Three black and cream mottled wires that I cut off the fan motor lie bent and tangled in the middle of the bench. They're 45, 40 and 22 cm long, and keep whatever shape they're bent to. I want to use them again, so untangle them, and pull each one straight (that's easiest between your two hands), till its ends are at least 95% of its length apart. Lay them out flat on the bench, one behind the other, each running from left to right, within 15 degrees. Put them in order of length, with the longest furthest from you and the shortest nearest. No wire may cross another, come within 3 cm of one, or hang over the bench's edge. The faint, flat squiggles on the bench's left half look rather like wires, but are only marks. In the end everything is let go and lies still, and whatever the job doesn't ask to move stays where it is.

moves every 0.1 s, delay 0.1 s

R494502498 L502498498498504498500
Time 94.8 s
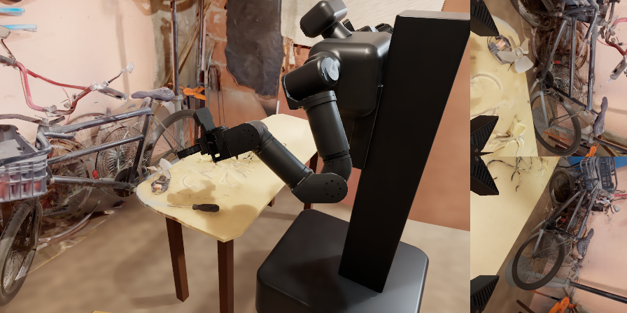C531 R609613672417556507509501600108e681608589 L460648509448556564578500563108e564634434

R488505496500500499500 L504496496497508497500
R477510490500499497500 L505492491494514495500
R469513487500499496500 L508491488491519492500
R463515484500498496500 L505488487490520494500
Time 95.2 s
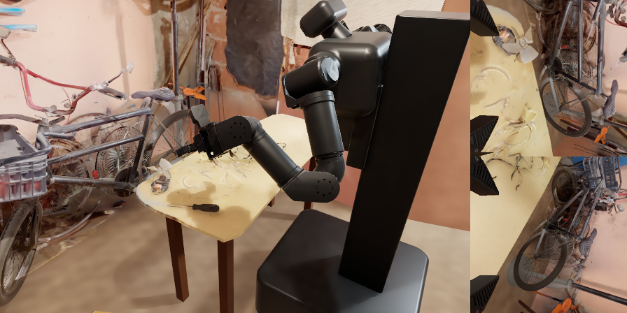C531 R603616670419558508510500600108e680608590 L464647507464564568587497549108e554630427

R461515483501497495500 L506490489490521494500
R460516480501496493500 L509493491489521494500
R459517479500496492500 L509495492488521495500
R458519478501495491500 L510496495488521495500
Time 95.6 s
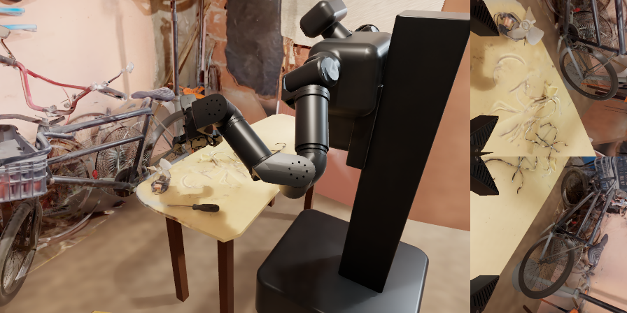C531 R587622664424565506507499600108e678609594 L468643504491576565598494520108e534614415

R456519476501493490500 L511498497488521495500
R455521473501492488500 L512501501489521497500
R455521472502491487500 L512503504489521498500
R456522470502489486500 L513504508489521498500
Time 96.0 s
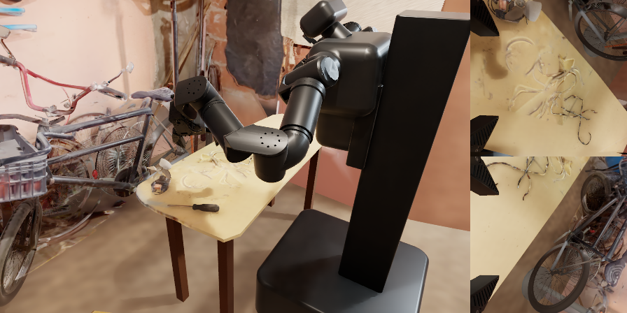C531 R570631655436576502499497600108e672605608 L472642504514585550599490490108e518597413

R457523471503489485500 L511505511490520499500
R458524471504487485500 L511508515491518501500
R459524471504486484500e444467551 L510511518492517502500
R463524473505485484500e438468543 L511513521492516503500
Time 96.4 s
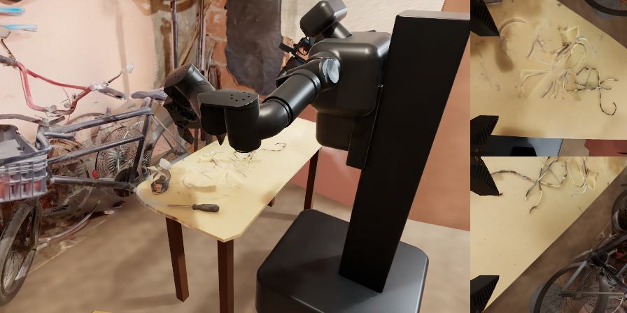C531 R553642642454588495482496598108e656598628 L478644510526591533592486464108e503577419

R466524477507484483500e430475534 L509517522492514504500
R468527475508481483500e428478526 L513521528494513503500
R469530474509478482500e425479520 L513522534496511503500
R475531475510474483500e432476515 L514523539497509504500
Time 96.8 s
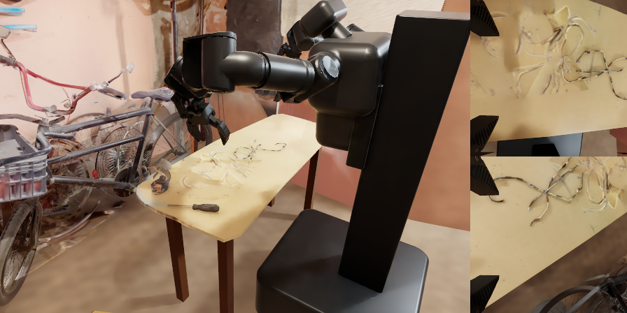C531 R543651633471595493464496593108e635591639 L483650521526594520584488448108e490552438

R480532477510472484500e440474511 L515524542498508505500
R491530484509471487500e461473508 L516525544499505505500
R501527490507472490500e481477505 L516526546500502505500
R514522498502477495500 L516525546500500505500
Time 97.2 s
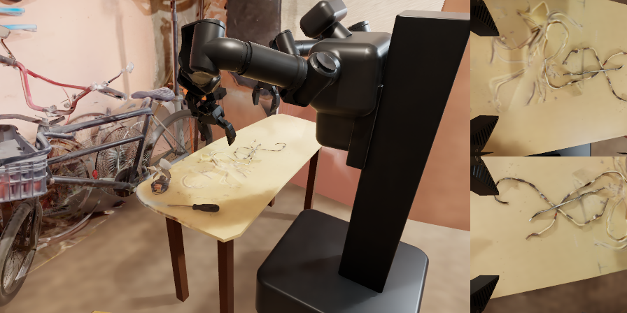C531 R536661625488599495437496577108e619584642 L487659537521596516580492441108e483549458

R519518501498480499500 L516524545500499506500
R520514506498486499500 L513518535501499505500
R516510505498490499500 L510513524501499503500
R508504504499496500500 L504507512
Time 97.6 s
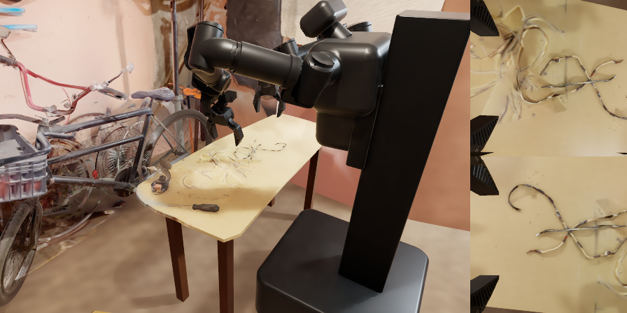C531 R542669624494599491415499553108e625579643 L494668555513598517582499442108e480554478

R504501504 L502502504
hold
hold
hold
R497504497498498501471 L504504504499500501469
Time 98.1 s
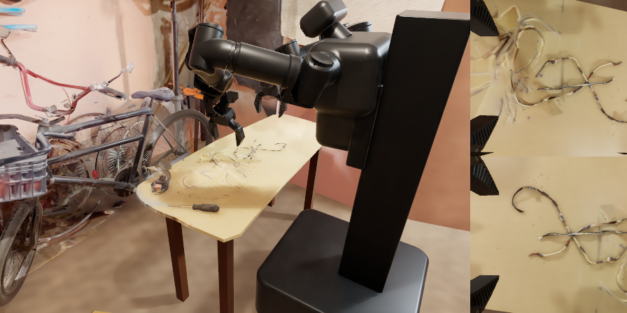C531 R544670625494599491414500552108e627579643 L494670557512598517582500443108e480555481

R495509493497496502471 L508508507498500502469
R492518487495494503460 L517515512496500502460
R489525480493491505460 L522520515495500503460
R488528477491490505460 L526523518494500504460
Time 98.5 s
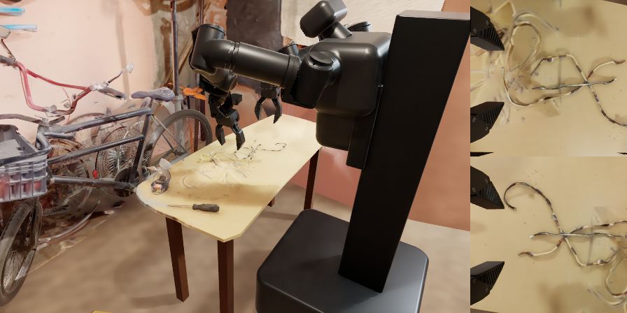C531 R540674621490598485411498545071e627581643 L499674560509599513582500443071e481557489

R489529478491490504460 L526523518494500504460
R489527480492491503470 L525521517495500503464
R490525481493491503483 L522520515495500503477
R493518487495494502493 L515514511497500502488
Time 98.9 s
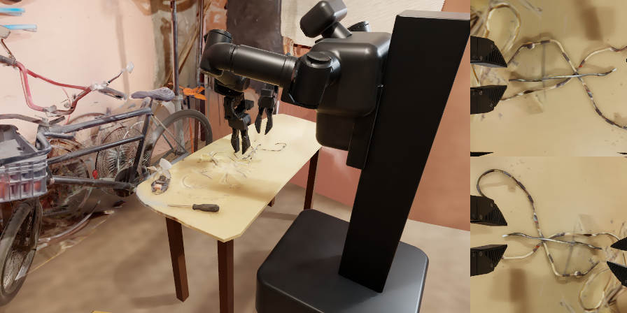C531 R535684612486595471405496532026e624585642 L509683567503600505583500444024e486563505

R497512493497497500500 L510508508e504516510
R498506497 L502504503e501512502
R500503498e501506498 L503502501
R501502498e502505498
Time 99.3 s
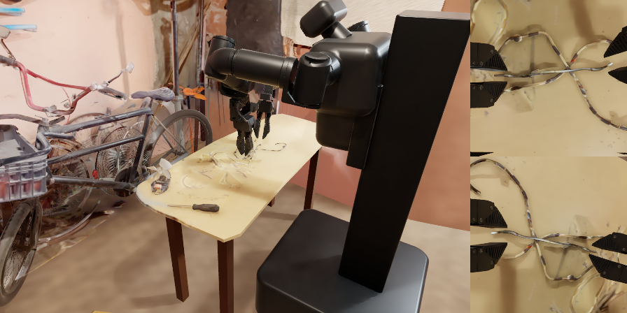C531 R533688609486593467404496528022e621588641 L512686569502600503583500444016e488568510

R500501498
hold
hold
R500505499499499501500 L500504501499500501500
R500510499499498501500 L500508501
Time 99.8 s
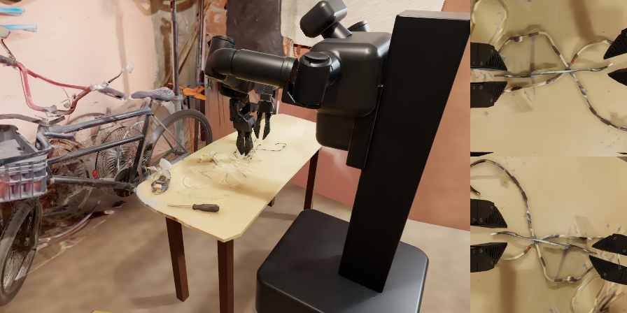C531 R533688609486593466404496528022e621590641 L512686570502600503583500444016e488569510

R501516501 L501513500499500501500
R501518500500499500500 L499516499
R502515499 L501512500e500518499
R502511499 L500508499e499517497
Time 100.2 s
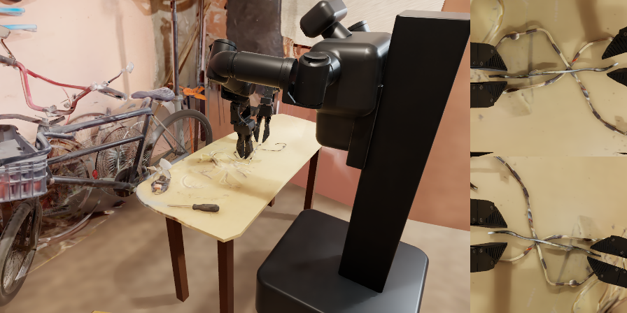C531 R533693609486593466404495526022e620591640 L512691570500600502583501444016e489571512

R501506500 L504504500
R501504500 L502502500
R500503500500500500477 L501501500499501499484
R501502500500499500477 L501501499499501499484
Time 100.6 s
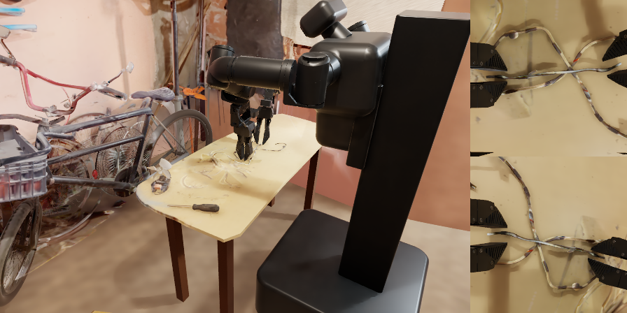C531 R533696609486593465404495526018e620593640 L512693570500600502583501444013e488575511

R501502501500500499486 L501500499500500500491e500504499
R501501501 Le499504498
hold
hold
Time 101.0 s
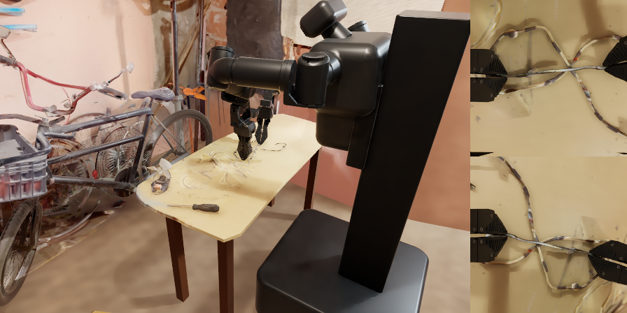C531 R533696609486593465403496526003e619593640 L512693570501600502583501444004e488576511

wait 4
R502494500 L501494499
R503488499 L502489499
R513480492503503500497 L509481493502499500497
R521475485505506499497 L516477487504497499497
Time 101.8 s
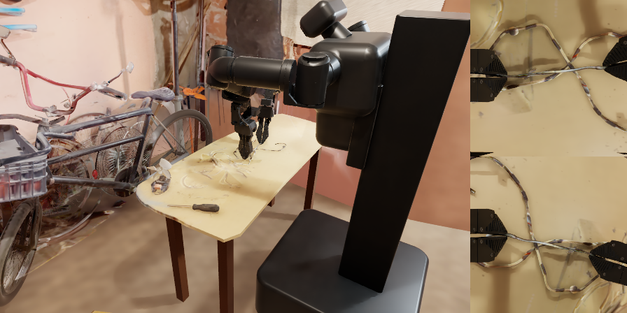C531 R535693608487593466404496527003e621591640 L514690569501600502583500444004e487575509

R533482475506508498497 L526484479506497498497e486509468
R538491471508510497497 L531492475507497498497e487517465
R545503466507509495497 L538503470506497495497
R544509466507509495497e507520493 L536509472507497495497
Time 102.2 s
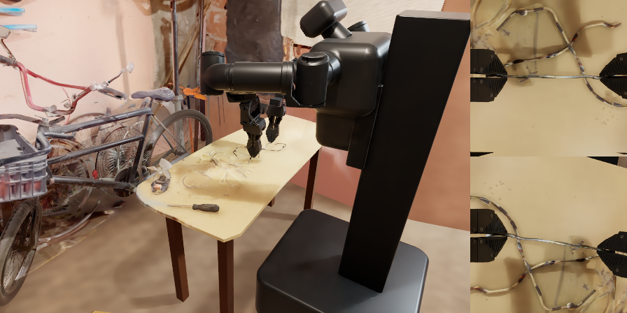C531 R547688598486597479408496539003e628589641 L524685561503599511586504448004e483578498

R537514473505507496497e504524491 L529513476505497496497
R528515477503505497497 L521516477503498497497
R516514488502504498497 L512514487502499498497
R508512493 L506514491
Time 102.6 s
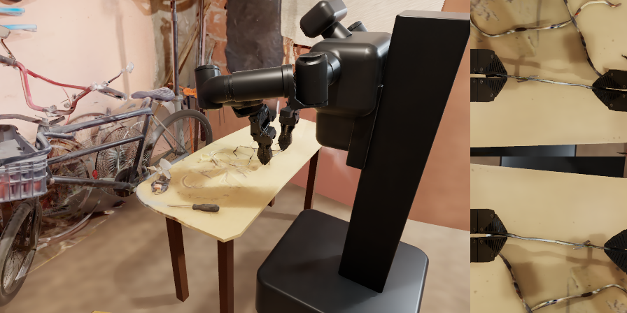C531 R560694589489599487412496548003e629596638 L534689553507598519587504452004e481585488

R503508499 L501509498
R501505500 L500507499
R500503501 L500504500
L501502499
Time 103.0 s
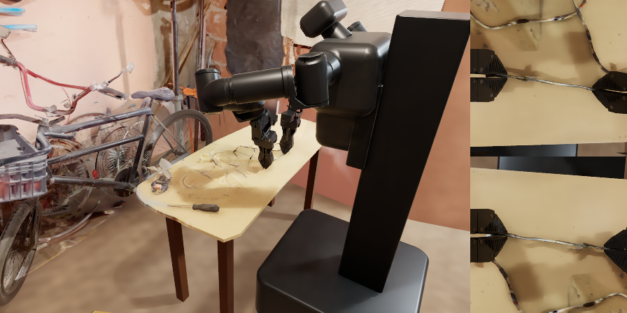C531 R561696588489599488413497549003e629598637 L535692552507598520587503452004e481588487

hold
hold
R500500501500500500514 L500501499500499500514
R500500501500500499511 L500501499500499500511
R501500500500500499508 L500500500500500500508
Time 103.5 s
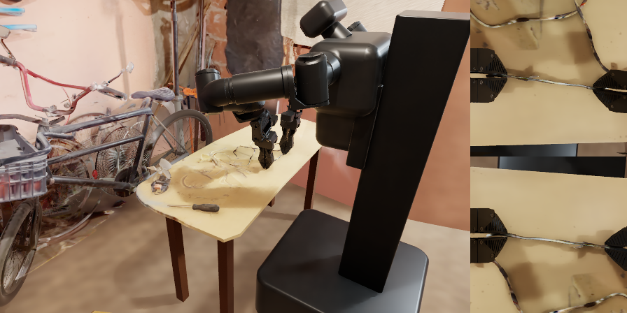C531 R561697588490599488413497549008e629598637 L535693551507598519588503452008e481588487

hold
hold
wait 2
R500498499500500500509 L500498501500500500509
R500496499500500500509 L500497500500500500509
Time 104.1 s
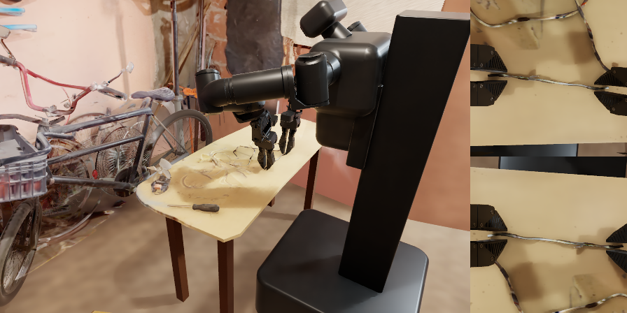C531 R561697588490599488413497549013e629599637 L535693551507598519588503452013e481588487

R499488501500497500506 L498488501500499500506
R499481503500495500500 L498481501
R497483508501486501500 L491482507500495501500
R497488511502477501500 L487487509499491501500
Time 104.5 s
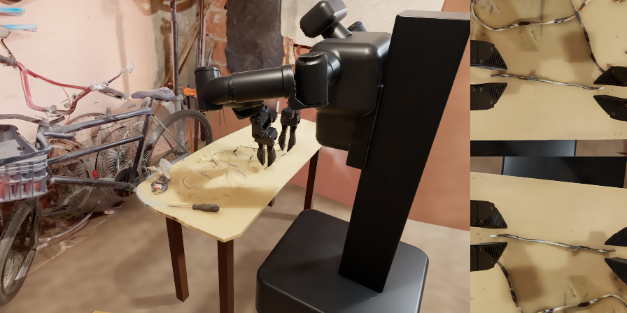C531 R561692588491599486409498542020e629595639 L535688552507598518589502454021e481585487

R499493516503472500500 L483492511499490502500
R498496518503470499500 L482494512498489502500
R497498520503469500500 L483495512498489501500
R497498520502469501500e504493501 L482495513499489501500
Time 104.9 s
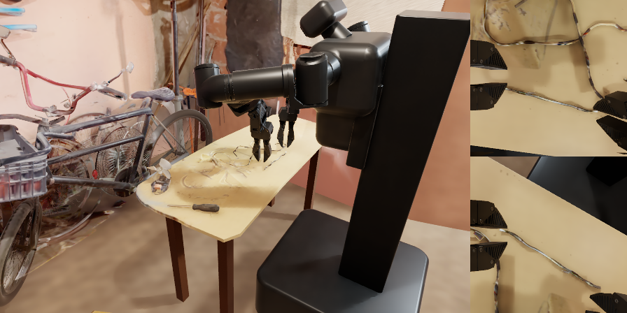C531 R560688591497599485400497499020e629587641 L529685555504599516594502467021e481583488

R498499520502470500500e500497501 L482497512498489501500
R496500518503470500500 L482498512498489501500
R494500517503469501500 L482499513498488501500
R494500516502468501500 L482500512498488501500
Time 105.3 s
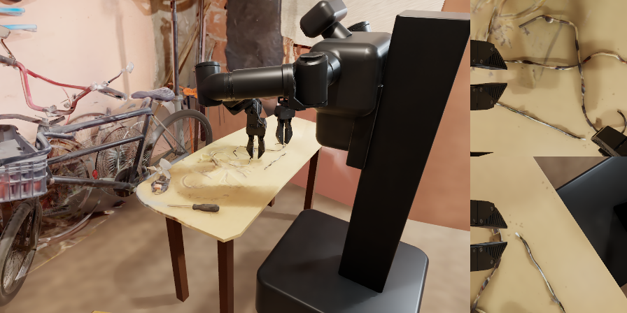C531 R560688597504599488412497453020e628585642 L523684560501599513599501483021e481583490

R495502517502469501500 L482500512498489501500
R494502516502469501500e480504499 L482500511498489500500
R495501515501469501500e479505498 L482500511498489500500
R495501514501469502500 L482500511498488501500
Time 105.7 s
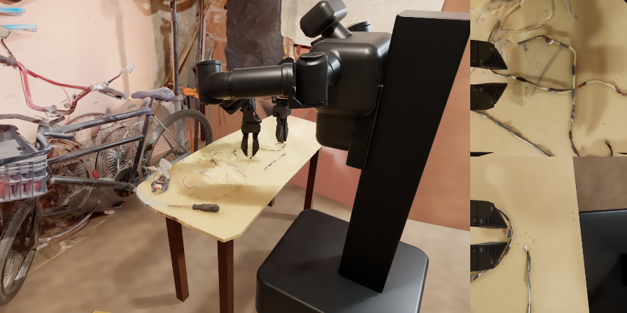C531 R559688602507599492443498418020e619585642 L517684564500600510600501499021e482582493

R495502515501468502500 L483501511498488501500
R493503514501468502500 L483503511497489500500
R493504514501469501500 L482505510497489500500
R494504513501469501500 L482506510498489500500
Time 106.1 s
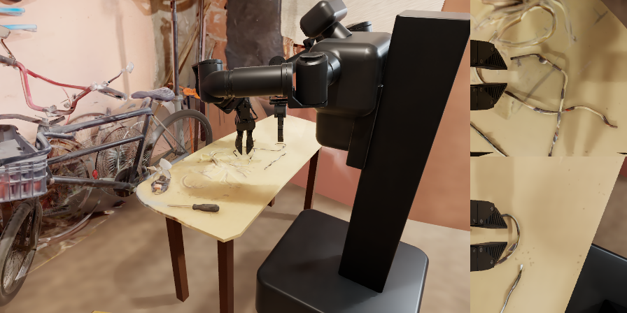C531 R558690607508600496488497401020e609585641 L510684569499600506599500516021e483582496

R494504513501469502500e484507495 L483506509498489499500
R494503512500469502500e490507496 L485506508497489499500
R496503505499477501500 L487505506498491500500
R497502502500484501500 L491505504498494500500
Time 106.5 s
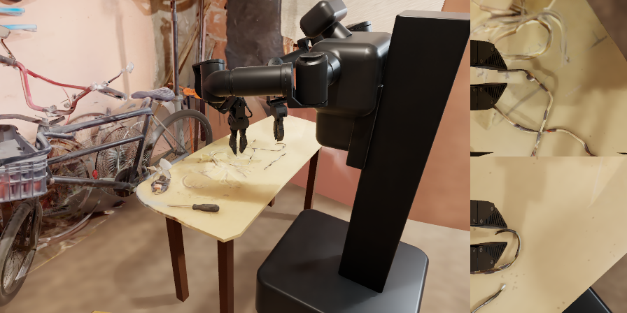C531 R556692613506600500532498405020e602586640 L504686573499600503595500531021e484583500

R500501501500492501500 L496503500499497500500
Re498493501 L499502499
Re498494501 L500502498
R501500502
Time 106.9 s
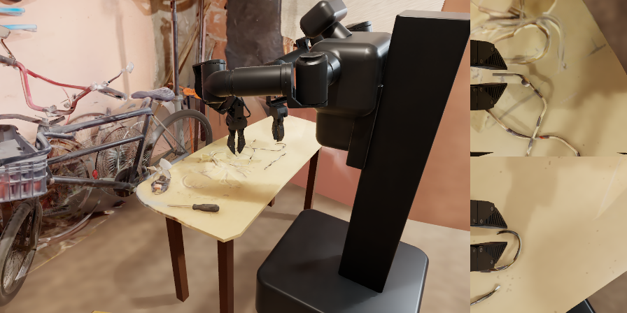C531 R555692613505600501542498409020e601585640 L503687574499600503594500534021e484584501

hold
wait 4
R500505501500501499500 L499503499
R501510501 L498506499499501500500
R501514501 L499510499
